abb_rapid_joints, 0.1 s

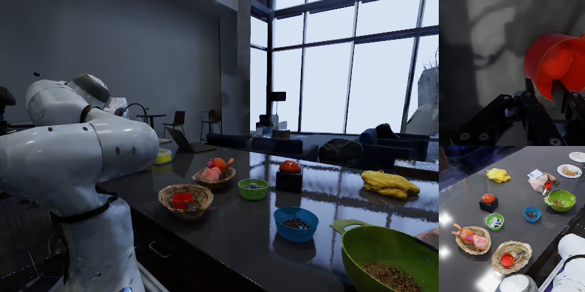R joints -91 -68 126 -57 56 121 52, 403 747 76, 13 25 -96, 17 95 27, 28. Camera -133 -422 370, 74 64 -21, 65 -76 -2
MoveAbsJ [-91.2,-67.9,125.7,-57.1,56.4,120.5,52.1], vmax, fine, tool0;
g_MoveTo 28.1;

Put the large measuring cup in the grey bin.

MoveAbsJ [-85.2,-60.2,121.3,-65.6,55.0,117.0,50.6], vmax, fine, tool0;
g_MoveTo 27.5;
